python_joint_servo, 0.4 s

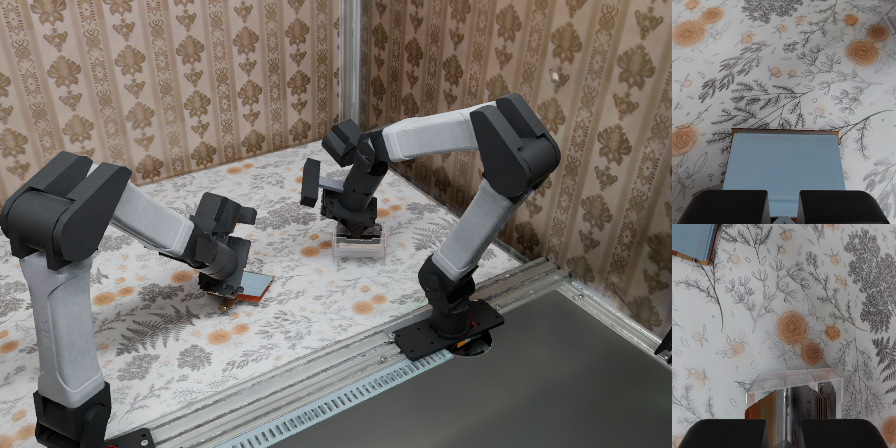R joints 17 67 42 -38 0 -46, 245 -264 75, 43 13 -89, 82 -47 32, 0. L joints -54 100 49 3 -8 -8, 251 -4 14, 51 -46 -73, -67 -74 0, 0. Camera -630 252 762, 74 -39 -55, -47 -88 0
right.servo_j([0.303, 1.173, 0.725, -0.657, 0.006, -0.796])
right.gripper.move(0.000)
left.servo_j([-0.934, 1.745, 0.860, 0.057, -0.141, -0.148])
left.gripper.move(0.000)

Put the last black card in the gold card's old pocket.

right.servo_j([0.305, 1.165, 0.762, -0.695, 0.007, -0.795])
left.servo_j([-0.933, 1.750, 0.867, 0.035, -0.135, -0.147])
